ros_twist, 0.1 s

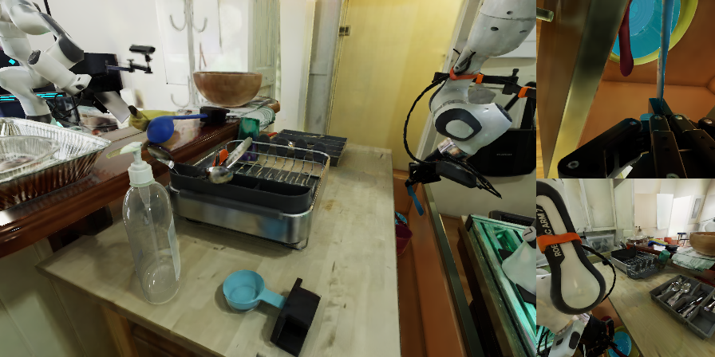R 253 -373 -39, 46 -23 -86, 85 39 35, 3. Camera 383 616 387, 36 -82 -45, -91 -42 3

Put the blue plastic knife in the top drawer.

twist: {linear: {x: 0.008, y: 0.006, z: -0.037}, angular: {x: -0.08, y: -0.01, z: 0.10}}
gripper: {position: 0.000}
